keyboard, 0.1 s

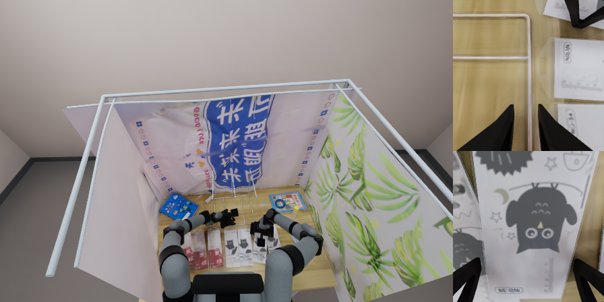R 179 1302 502, 4 100 -4, -98 5 18, 89. L 11 1278 569, 66 75 6, 10 0 -100, 22. Camera 1316, -2 74 68, 100 3 0

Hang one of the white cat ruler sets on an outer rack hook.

L> x1
